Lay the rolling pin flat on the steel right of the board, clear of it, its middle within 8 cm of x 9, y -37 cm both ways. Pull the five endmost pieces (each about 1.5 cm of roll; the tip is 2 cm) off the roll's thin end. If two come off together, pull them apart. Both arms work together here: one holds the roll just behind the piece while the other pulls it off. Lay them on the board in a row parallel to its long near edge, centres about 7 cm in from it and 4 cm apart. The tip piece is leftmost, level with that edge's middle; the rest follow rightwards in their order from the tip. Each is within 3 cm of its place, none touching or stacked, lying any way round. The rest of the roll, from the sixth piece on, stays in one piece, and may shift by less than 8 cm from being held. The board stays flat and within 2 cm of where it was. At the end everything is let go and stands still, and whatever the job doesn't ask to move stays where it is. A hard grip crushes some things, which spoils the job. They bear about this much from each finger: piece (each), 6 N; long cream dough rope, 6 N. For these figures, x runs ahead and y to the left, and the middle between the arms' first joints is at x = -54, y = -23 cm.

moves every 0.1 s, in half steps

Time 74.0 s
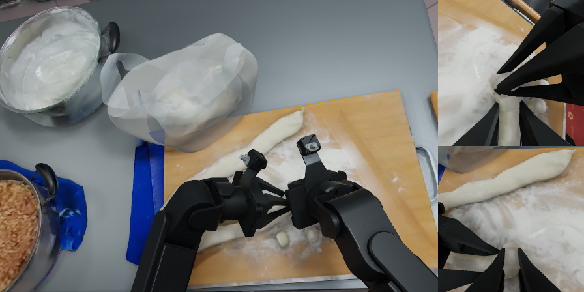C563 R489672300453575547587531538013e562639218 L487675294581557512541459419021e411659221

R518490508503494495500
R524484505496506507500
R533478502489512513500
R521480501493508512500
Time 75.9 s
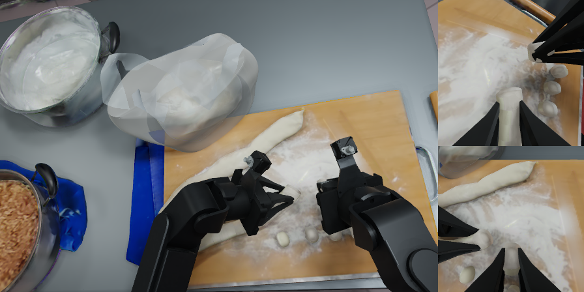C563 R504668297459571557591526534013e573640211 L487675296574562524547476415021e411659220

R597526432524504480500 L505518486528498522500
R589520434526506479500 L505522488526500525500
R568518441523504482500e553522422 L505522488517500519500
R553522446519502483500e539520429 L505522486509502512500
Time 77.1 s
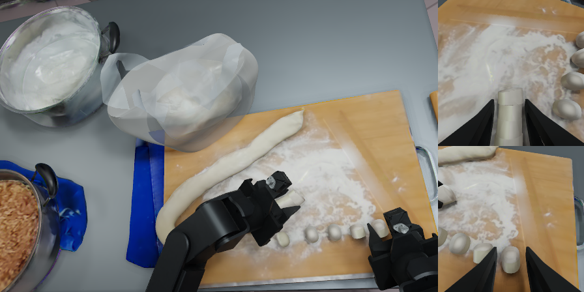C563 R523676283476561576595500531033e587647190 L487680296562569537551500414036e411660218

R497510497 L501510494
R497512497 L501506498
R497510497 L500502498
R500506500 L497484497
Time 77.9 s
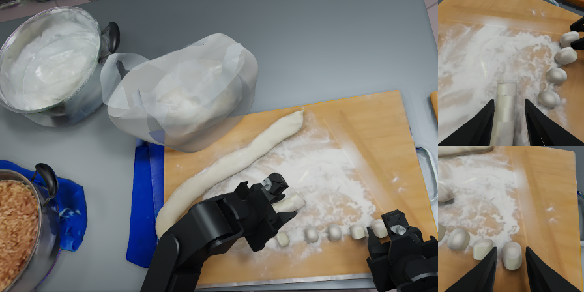C563 R522677281476563574595500530033e587647190 L485674292562572532549496413036e409660218

R508432498 L419424540508498500500
R534412486506498501500 L430434541508498500500
R568406474506500501500 L446446533506496499500
R571424471 L474466521
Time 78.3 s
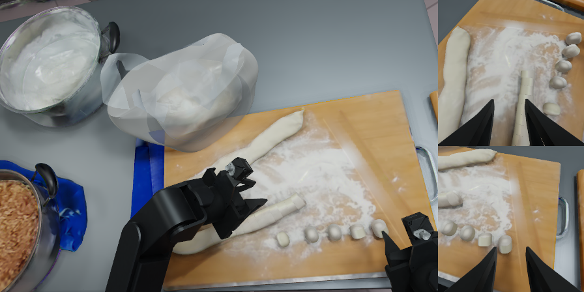C563 R529666277476563574595500531033e593643188 L474666296562571534550498413036e402656220

R550438478 L487476515
R518458490 L491478512e484484512
R503470497e504498493 L491478512e484484512
R504482501e501500496 L489480513
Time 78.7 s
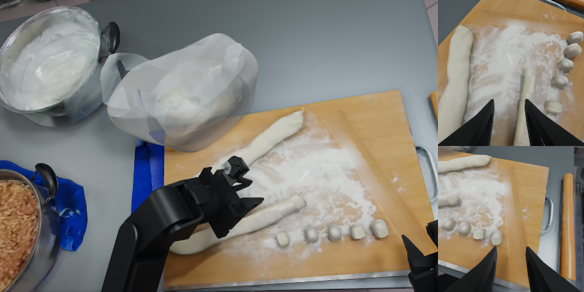C563 R534661275476563574595500531033e598641185 L473666297561571534551498414036e400655220

R504484501 L495478512
R501490498 L496482509
R501490498 L495492503
R500492498 L497496503
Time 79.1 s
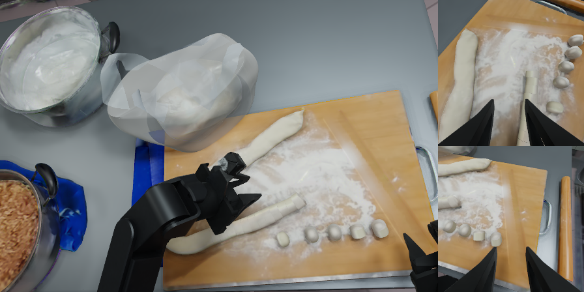C563 R533660275476562575595500531033e598641184 L472664298561571535551499414036e400654221

R502494500 L500496502
L500496502
hold
hold
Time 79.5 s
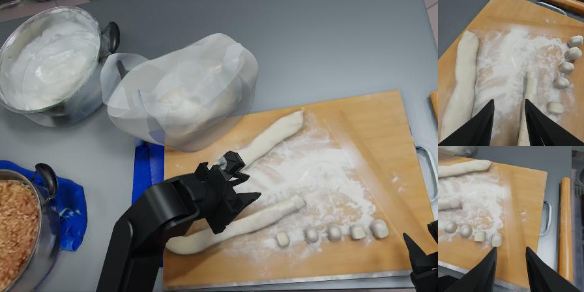C563 R533659275476561575595500531033e598641184 L472663298561571536551499414036e400654221

hold
hold
hold
hold
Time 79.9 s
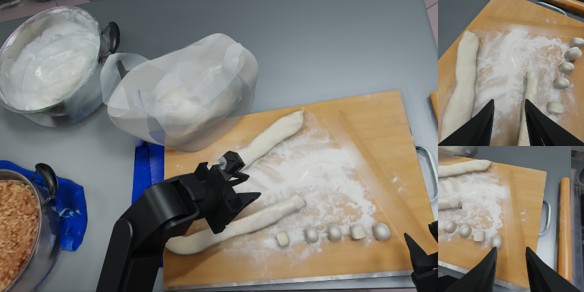C563 R534659275476562575595500531033e598640184 L472663299561571536551499414036e400653221

hold
hold
hold
hold
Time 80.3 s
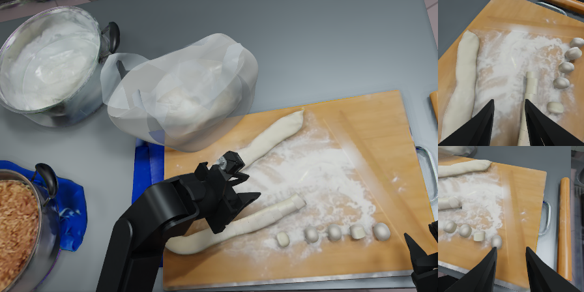C563 R534659275476561575595500531033e598640184 L472663299561571536551499414036e400653221

hold
hold
hold
hold
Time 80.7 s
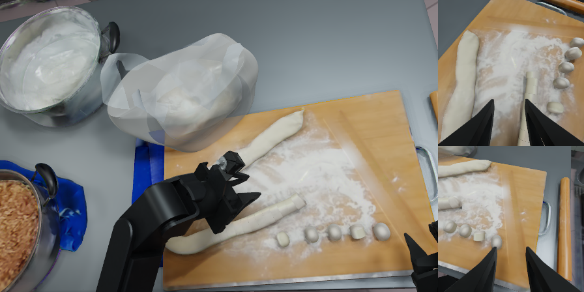C563 R534659275476562575595500531033e598640184 L472663298561571536551499414036e400653221

hold
hold
hold
hold
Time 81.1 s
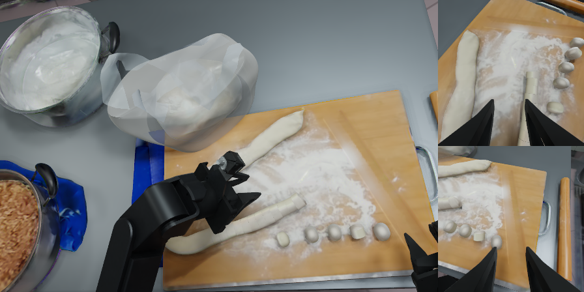C563 R534659275476562575595500531033e598640184 L472663298561571536551499414036e400653221

done
